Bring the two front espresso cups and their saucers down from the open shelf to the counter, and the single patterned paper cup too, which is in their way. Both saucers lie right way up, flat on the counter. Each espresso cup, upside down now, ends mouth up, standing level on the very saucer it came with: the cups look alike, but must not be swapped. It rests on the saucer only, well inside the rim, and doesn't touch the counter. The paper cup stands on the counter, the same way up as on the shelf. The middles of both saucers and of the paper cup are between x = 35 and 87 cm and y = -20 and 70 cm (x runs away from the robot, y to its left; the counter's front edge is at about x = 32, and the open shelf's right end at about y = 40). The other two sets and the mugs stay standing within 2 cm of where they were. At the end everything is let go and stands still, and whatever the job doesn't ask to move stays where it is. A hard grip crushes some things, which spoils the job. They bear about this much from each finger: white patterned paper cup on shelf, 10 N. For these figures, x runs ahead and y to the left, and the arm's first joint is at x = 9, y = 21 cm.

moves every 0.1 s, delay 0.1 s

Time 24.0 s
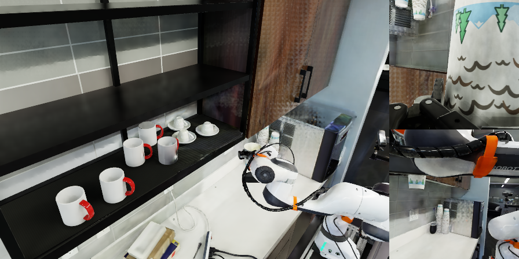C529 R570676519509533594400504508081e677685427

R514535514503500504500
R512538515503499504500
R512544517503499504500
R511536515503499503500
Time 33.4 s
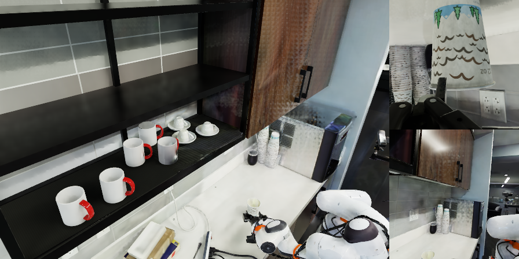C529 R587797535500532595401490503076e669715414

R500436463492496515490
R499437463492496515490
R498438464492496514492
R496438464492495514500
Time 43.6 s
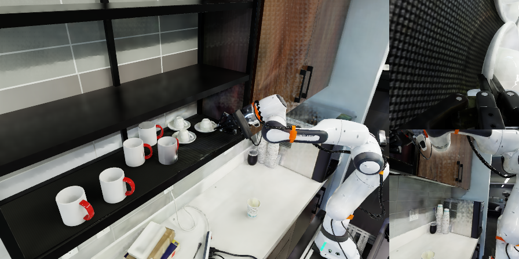C529 R524654535420555525451417526005e683653481

R502492502
R502493502
R503495502
R503497501
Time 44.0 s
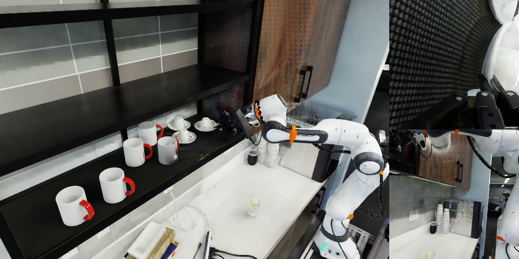C529 R524653535419553526453416525005e683653481

R503499501
R503500501
R503501500
R503502500
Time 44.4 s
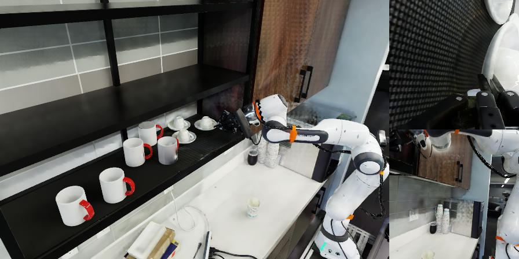C529 R524651535419552526454415525005e683653481

R502503500
R501502500
hold
hold
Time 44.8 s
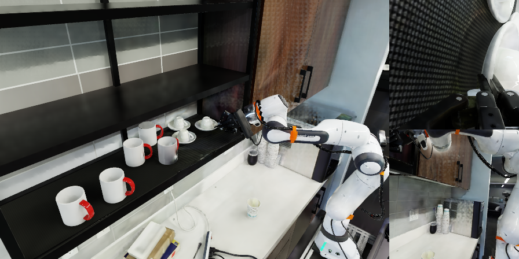C529 R525652535419552527453415525005e684653481

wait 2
R509499495499498500495
R519499490499497500495
R532498483499494500495
R542498477499492499495
R548499473499491499495
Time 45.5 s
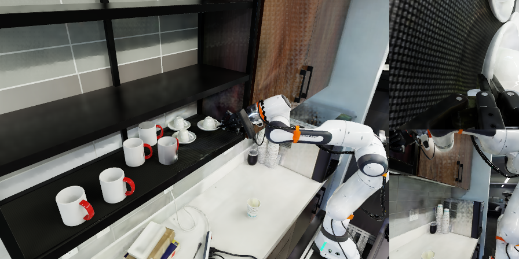C529 R528652534419552526454415525005e686653479

R551501471499490499495
R551503470499489498495
R551504470499489498495
R539504476498491498495
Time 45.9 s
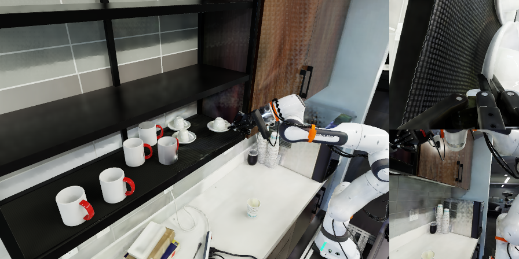C529 R542650527417551521453414521005e699656473

R538504476498490499495
R539504475498490499495
R542504473498488499495
R535503476498490499495
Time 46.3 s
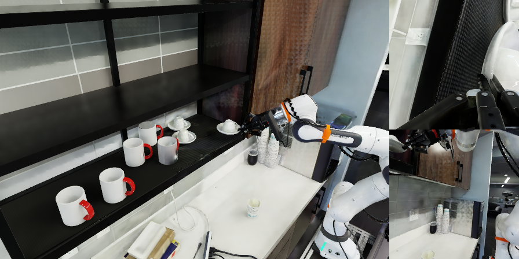C529 R553650522416552517451415518005e710659469

R538503476498490499495
R540504476498489499495
R544505476498488499495
R536504479498490500495
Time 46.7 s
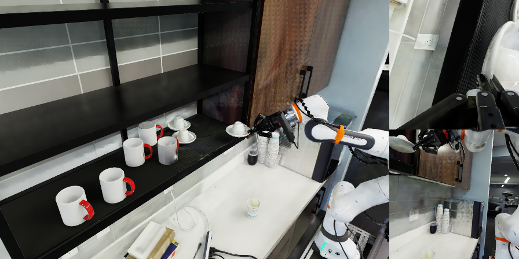C529 R564650517416552512450415515005e720664467

R538509484498491500495
R540514487498491500495
R544518490498491499495
R535514491498491500495
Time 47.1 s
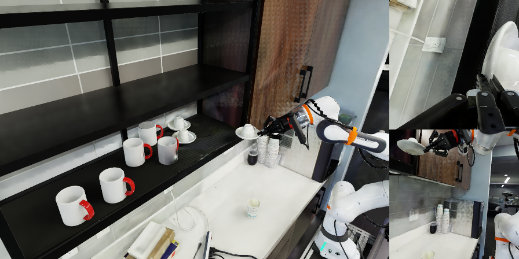C529 R576652515415552510449415513005e729670465

R534517495498493500495
R533521500498494500495
R534526505498495500495
R528521504498495500495
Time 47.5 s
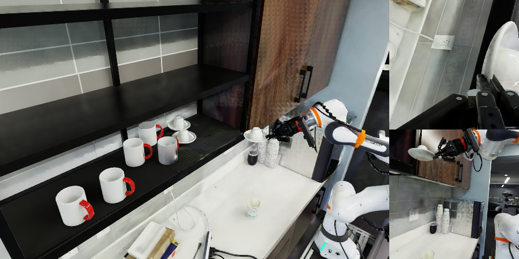C529 R586657517415552509449415513005e737677463

R527523507498495500495
R527524511499496500495
R529528516499496500495
R524523512499497500495
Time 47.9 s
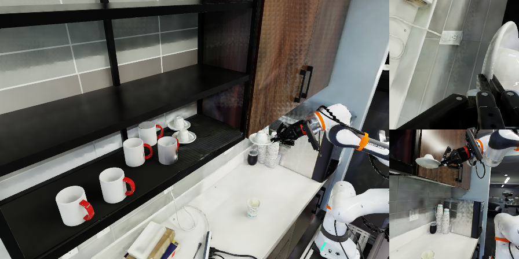C529 R594664521415552508449415514005e742683461

R524524514499497500495
R524525517500497499495
R525529521500497499495
R521523517500496499495
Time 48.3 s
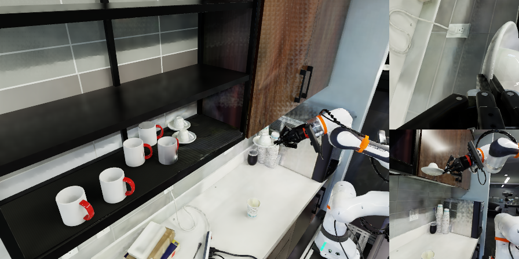C529 R600672527415552509450415515005e746688459

R520524517500495499495
R519525519500495499495
R521529523500495499495
R517523518500495500495
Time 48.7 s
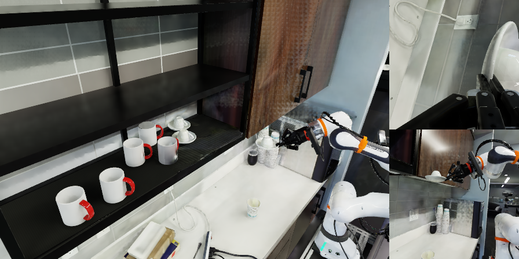C529 R606679535415552509449415516005e748691459

R516524519500495500495
R515524521500494500495
R516528525501494500495
R512522520500494500495
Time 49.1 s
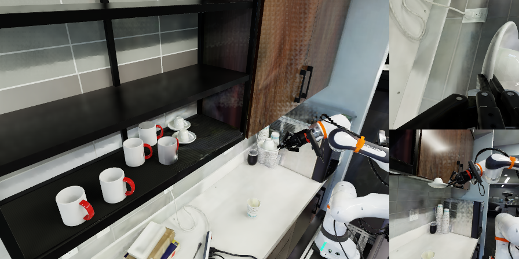C529 R611687542415553508449415515005e749692459

R511523521500495500495
R511524524501495500495
R513528530501495500495
R510522525501495500495
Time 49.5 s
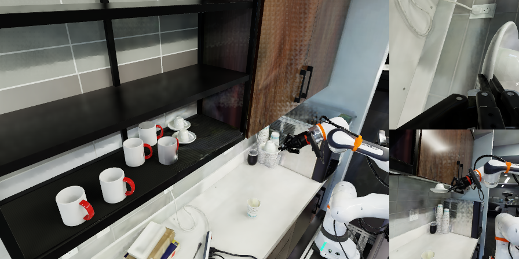C529 R616695549415553506449415514005e750693460

R509524527500495500495
R509525529500495500495
R511530533500495500495
R508525527500496500495
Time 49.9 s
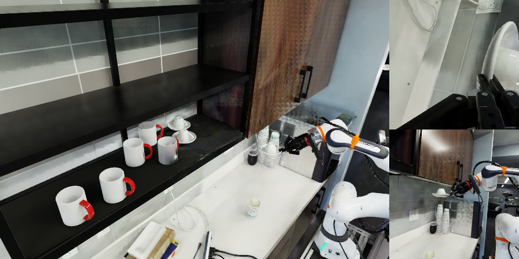C529 R620702557415552505449415513005e750692462

R508526528500496500495
R508527528501495499495
R510531532501495499495
R507524526500495500495
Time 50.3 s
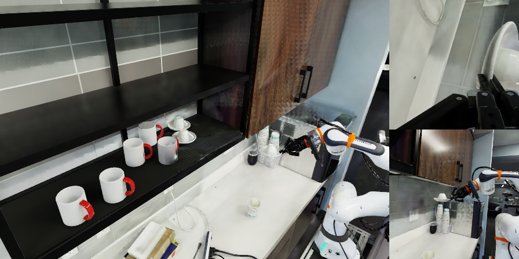C529 R624711565415552504449415513005e750689465

R508525526500495500495
R509526527500494500495e496482527
R512529530500494500495e496482530
R509523526500495500495
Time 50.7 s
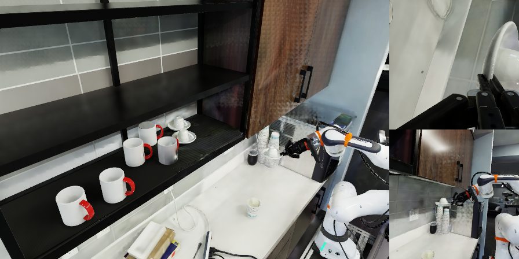C529 R629719571415552503449415512005e749687469

R510525525500495499495
R512527524501495499496
R515532526501494499495
R511526522500495500495
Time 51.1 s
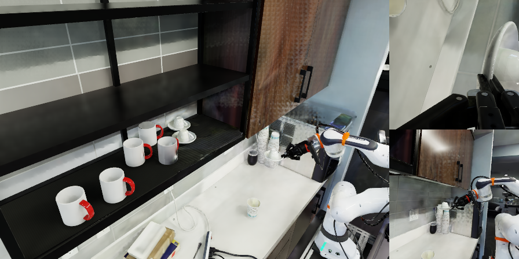C529 R634728578415552502448415511005e748684473

R513527520500495500495
R515530519500495500495
R518535520500495499495
R514528517500495500495
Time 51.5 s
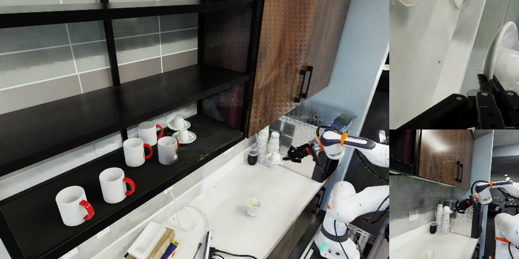C529 R639737583415552502448415511005e749684477

R516529515500495500495
R518531514501495499495
R522536514500494499496
R517529511500495499495
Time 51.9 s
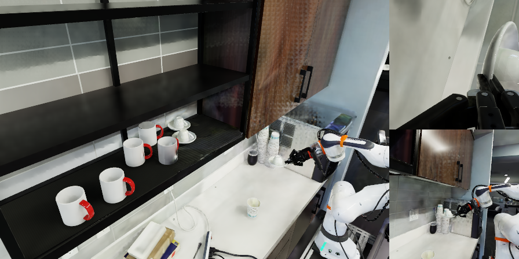C529 R645746586415552501448415511005e750684480

R518530509500494500496
R520532507500494500496
R525537506500494500495e499496521
R520530504499494500495e499496519
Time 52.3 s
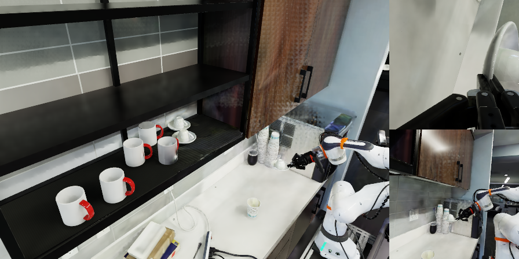C529 R652755589414552501449415510005e750684483

R521531502499494499495
R523533501499494499495
R527537501500494499495
R522530500499494499495
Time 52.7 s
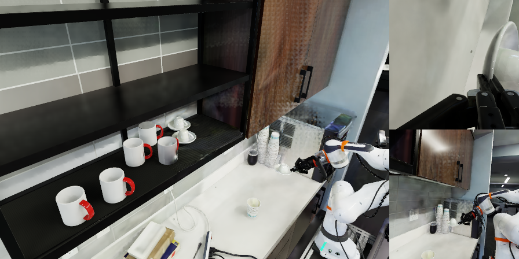C529 R659765590415552501448415510005e751685485

R523530500499494500495
R524532500499494500495
R528537500499494500495
R522530500500494500495
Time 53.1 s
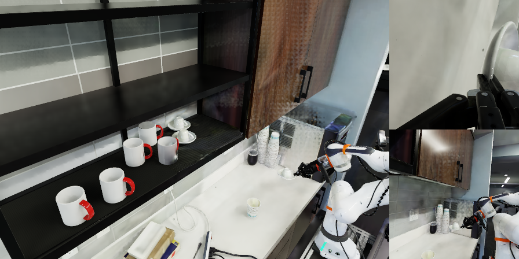C529 R666774590415552501448415510005e753686487

R523530499500494500495
R524532499500494500496
R528536498499494500495
R523529499499494500495
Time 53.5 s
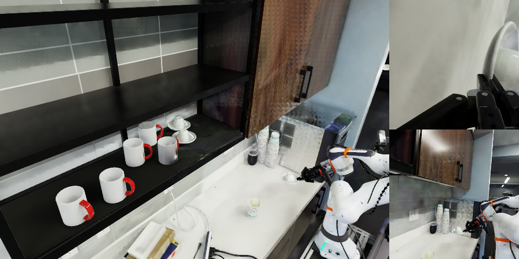C529 R673784590415553501448415510005e754689489

R523530498499495501495
R524531497500496501495
R526536496500497501495
R521529497500497502495
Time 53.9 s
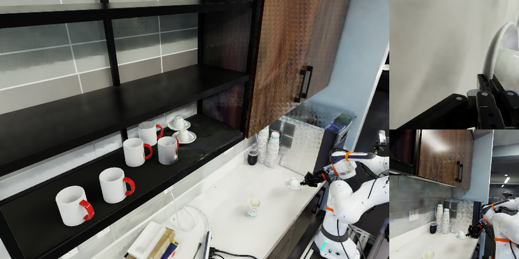C529 R681793589416554501447416511005e756691492

R521530497500498502495
R521532497501499502495
R524536496501500502495
R520530498
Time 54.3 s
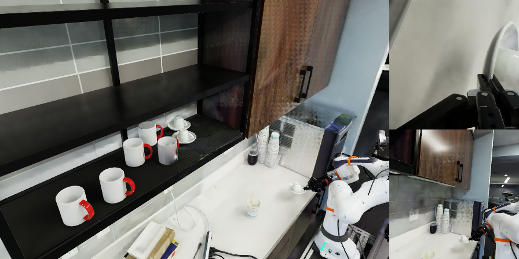C529 R687802587416554502447416512005e758694492

R518529499501501502495
R515527501
R514526501501500501495
R512524501
